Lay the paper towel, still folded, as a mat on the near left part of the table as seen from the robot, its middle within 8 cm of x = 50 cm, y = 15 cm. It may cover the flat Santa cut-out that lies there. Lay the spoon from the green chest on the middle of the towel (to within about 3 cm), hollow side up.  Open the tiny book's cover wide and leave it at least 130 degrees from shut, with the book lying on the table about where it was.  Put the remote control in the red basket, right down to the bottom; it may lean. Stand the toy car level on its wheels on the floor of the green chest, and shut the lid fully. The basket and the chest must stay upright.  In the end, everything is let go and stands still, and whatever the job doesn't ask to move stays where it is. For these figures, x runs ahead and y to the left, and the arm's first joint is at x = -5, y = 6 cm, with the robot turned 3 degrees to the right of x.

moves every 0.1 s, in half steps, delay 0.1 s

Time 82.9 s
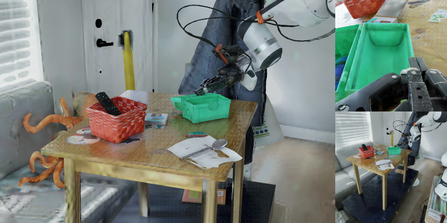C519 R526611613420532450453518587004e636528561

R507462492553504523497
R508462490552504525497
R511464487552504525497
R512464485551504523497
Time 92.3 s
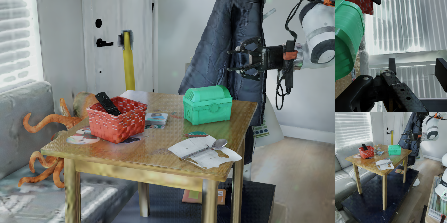C519 R549577589401503487496400509049e668512510

hold
hold
hold
hold
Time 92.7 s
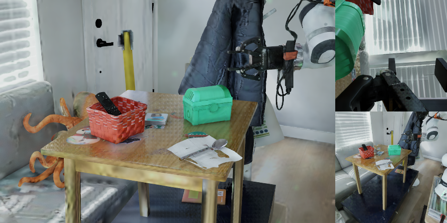C519 R549577589401503487496400509049e668512510

hold
hold
hold
hold
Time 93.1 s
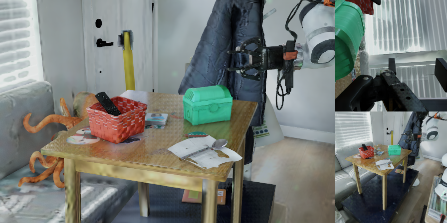C519 R549577589401503487496400509049e668512510

hold
hold
hold
hold
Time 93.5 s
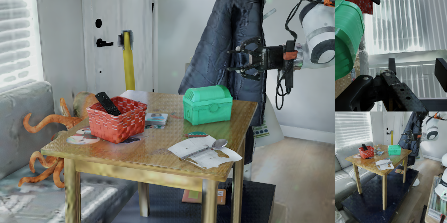C519 R549577589401503487496400509049e668512510

done
